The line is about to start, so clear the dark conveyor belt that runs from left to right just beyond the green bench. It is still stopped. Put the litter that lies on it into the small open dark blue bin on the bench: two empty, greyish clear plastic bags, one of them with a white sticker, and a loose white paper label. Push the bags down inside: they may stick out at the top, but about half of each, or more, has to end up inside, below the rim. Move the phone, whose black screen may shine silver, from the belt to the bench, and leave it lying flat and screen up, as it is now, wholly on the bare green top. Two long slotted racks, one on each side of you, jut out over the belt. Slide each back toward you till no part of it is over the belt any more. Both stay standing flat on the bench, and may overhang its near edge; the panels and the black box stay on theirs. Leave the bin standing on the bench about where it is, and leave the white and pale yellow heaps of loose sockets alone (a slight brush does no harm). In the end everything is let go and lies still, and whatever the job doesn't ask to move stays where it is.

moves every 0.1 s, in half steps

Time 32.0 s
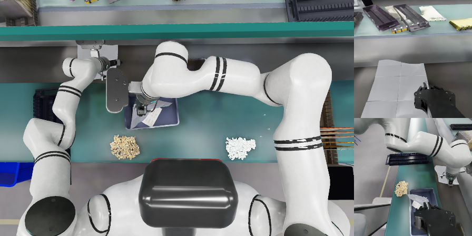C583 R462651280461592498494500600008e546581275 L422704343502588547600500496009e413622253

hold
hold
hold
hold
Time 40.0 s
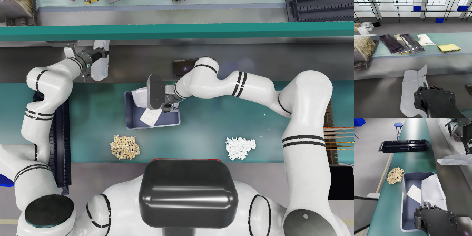C583 R478679286459591499494499600009e563600273 L419667340505573568600499495009e396621236

R504512462 L467426486548504496492
R504516456 L464426464542516496492
R506520458 L469432444534526498492
R510520468 L478448425516536501492
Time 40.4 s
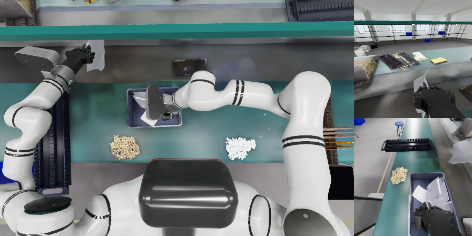C583 R477680279459591499494498600008e563601272 L415652332519551584597502477009e388619213

R511514485 L487478445500524502492
R513516485 L487484445494526504492e472438462
R513516485 L500486456498526504492e487468473
R515514487498500494518 L493478438490528503492
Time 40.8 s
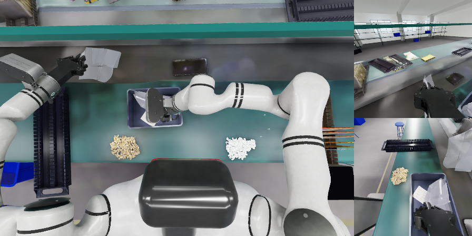C583 R477681278459591499494498600010e563601272 L414648320534554577590505457009e381606205

R515510489496500494518 L499474412483548513492
R516492491498502498514 L491464403479552517492
R506468500500504506500 L493464402477554519492
R514446505500506508500 L493462406479554521492
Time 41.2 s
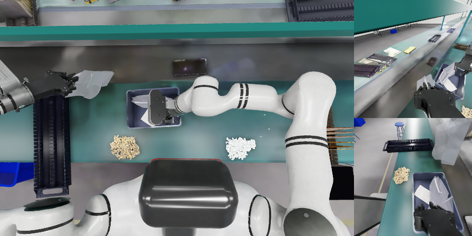C583 R480678276458591498495500600026e566600272 L413642300551569551565507425009e378592206

R520430505500510508500 L491460409479554523492
R518440505502508508500 L490462413481552523492
R516458505502506506500e528492493 L492462419483550521492
R510478503e514502495 L493474442487536513492
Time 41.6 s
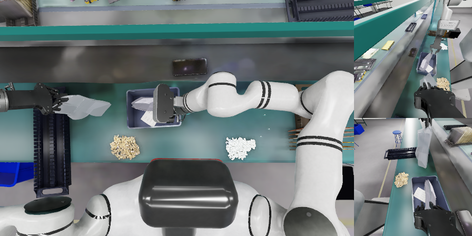C583 R482667276453588501500499600026e573596271 L411635282552582521533503406009e377580214

R506494502 L496482466492522508492
R504502502 L499492484494510504492
L500496498
hold
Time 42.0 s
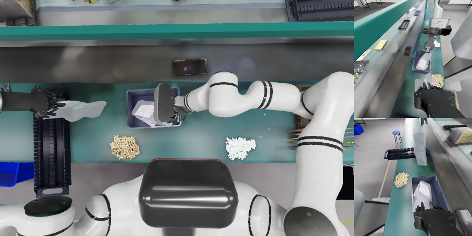C583 R482667276453588501501499600026e573597271 L410633279551584515526501403009e377577217

hold
hold
hold
hold
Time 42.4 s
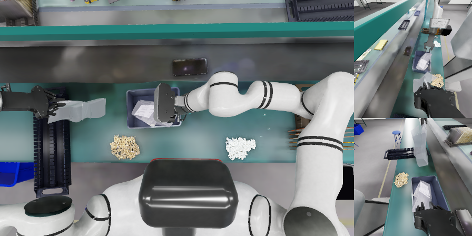C583 R483667276453588501501499600026e573597271 L410633279552584515526501404009e377577217

hold
hold
hold
hold
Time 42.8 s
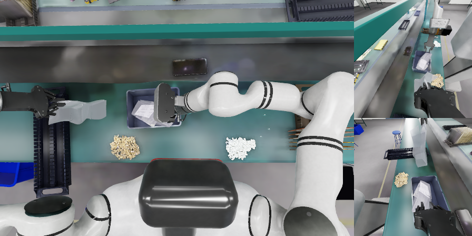C583 R483667277453588501501499600026e573597271 L410633279552584515526501404009e377577217

hold
hold
hold
hold
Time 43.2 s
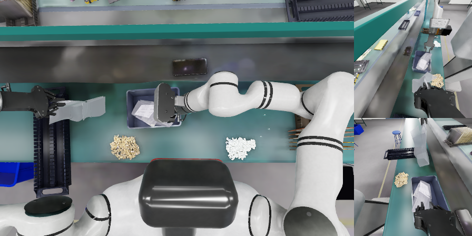C583 R483667277453588501501499600026e573597271 L410633279552584515526501404009e377577217

hold
hold
hold
hold
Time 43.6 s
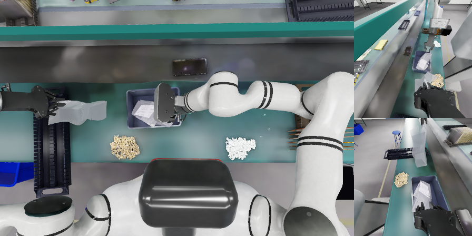C583 R483667277453588501501499600026e573597271 L410633279552584515526501404009e377577217

hold
hold
hold
hold
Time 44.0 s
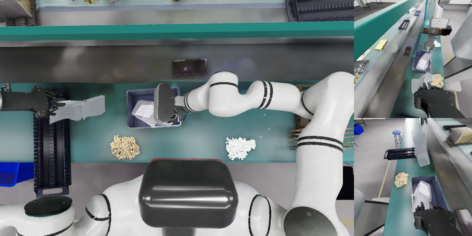C583 R483667277453588501501499600026e573597271 L410633279552584515526501404009e377577217

hold
hold
hold
hold
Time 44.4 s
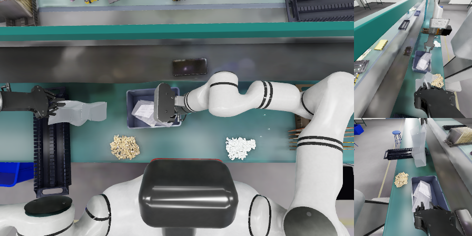C583 R483667277453588501501499600026e573597271 L410633279552584515526501404009e377577217

hold
hold
hold
hold
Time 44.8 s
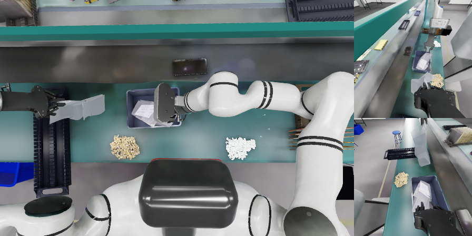C583 R483667277453588501501499600026e573597271 L410633279552584515526501404009e377577217

hold
hold
hold
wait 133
R511502513500508500474 L508498500
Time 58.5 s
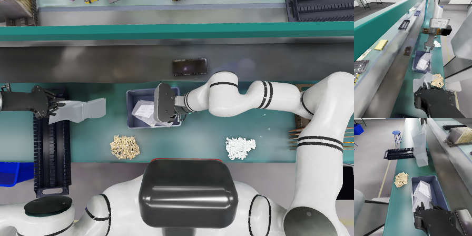C583 R483667277453588501502499600020e574597271 L410633279551584515526501404008e377577217

R523504525500516500474 L516496501500502500492
R549510557502534502487 L534490502500504500492
R570516578502548502500 L548486504500506500492
R587520593502554502500 L568482506502508500492
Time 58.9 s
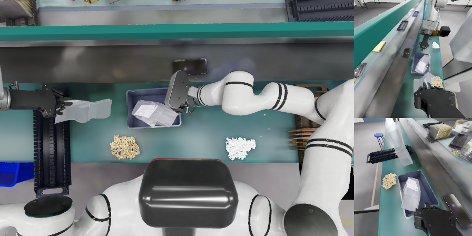C583 R494669289455588514529499596000e582598267 L418631279552584513524500403008e377577219

R589520597502556502500 L582482504500510500492
R589526599502560502500 L588486505500510500492
R587530597502560502500e526534471 L588490507502508500492
R581542594500562500500e507544478 L586494504502508500492
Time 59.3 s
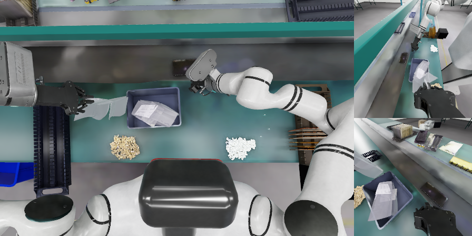C583 R512675311464587534568499573000e589603261 L436629280552585510519499402008e378575224

R577554592498564500500 L586496504502508500492
R568566588498564500500 L586498506502508500492
R564572587498568500500 L586500506502508500492
R550572577498560500500 L586500506502508500492
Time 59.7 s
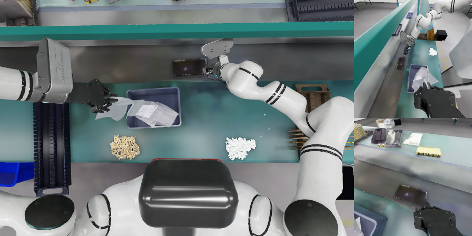C583 R529689330486588546595499531000e583612261 L453629281553585507516499401008e381575234

R541566568498554500500 L586498506502508500492
R522546547500538500500e439528509 L580498506502508500492
R507528528500522500500e456518506 L576498504504506500492
R497514512500508502500 L554514503
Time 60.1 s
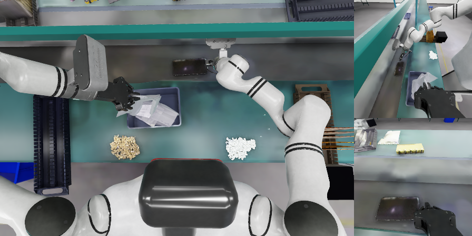C583 R535697339498588547600499506000e573616263 L469630282553585507513500401008e386576244

R496502504 L536528502502506498492e513526527
R494498500 L516546501e505538512
L508556498
L500562496
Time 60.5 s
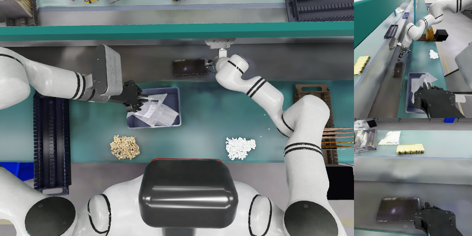C583 R534697340498588548600499506000e572616263 L472639282553584506511501401008e387582247

L500562498
L500562498
L498562500
L496556504
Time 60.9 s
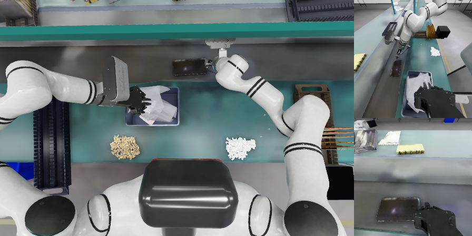C583 R534697339497588548600499506000e572616263 L472651282553584506510500401008e387589245

L500548498
L500544498
L500542498
L500542500
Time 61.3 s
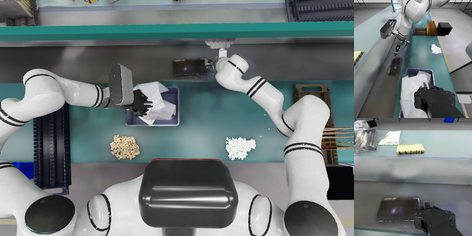C583 R534697339497588548600499506000e572616263 L472660282553584506510500401008e387595244

L500542502
L500534500
L500524500
L500512500
